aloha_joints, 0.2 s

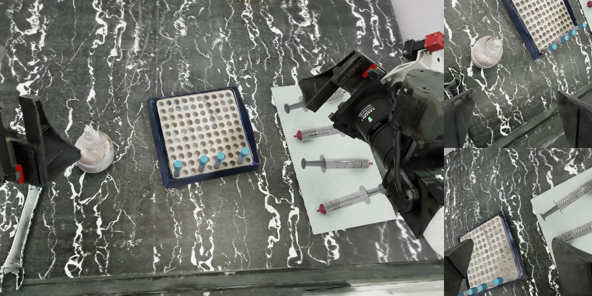R joints 9 66 41 0 0 32, 362 -228 192, 90 14 -42, -9 -87 -48, 91. L joints -15 49 46 -35 18 -17, 235 179 205, 65 -49 -58, -28 -87 41, 92. Camera 23 15 703, 41 -13 -90, 1 -99 14
[-0.256, 0.862, 0.809, -0.611, 0.320, -0.293, 1.00, 0.163, 1.155, 0.719, -0.003, 0.005, 0.563, 1.00]

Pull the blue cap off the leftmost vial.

[-0.518, 0.872, 0.600, -0.044, 0.277, -0.140, 0.57, 0.398, 1.101, 0.595, 0.243, 0.198, 0.440, 1.00]
